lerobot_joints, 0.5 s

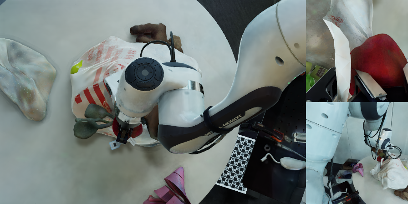R joints 2 31 25 -114 -3 154 16, 580 317 176, 10 25 -96, -16 96 24, 52. Camera 472 361 1045, 7 -16 -98, -91 -41 0
{"j1.pos": 2.2, "j2.pos": 30.8, "j3.pos": 24.7, "j4.pos": -114.0, "j5.pos": -3.4, "j6.pos": 153.8, "j7.pos": 15.9, "grip.pos": 59}

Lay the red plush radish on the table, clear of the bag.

{"j1.pos": 8.8, "j2.pos": 36.2, "j3.pos": 22.7, "j4.pos": -108.9, "j5.pos": -3.3, "j6.pos": 156.9, "j7.pos": 22.3, "grip.pos": 14}
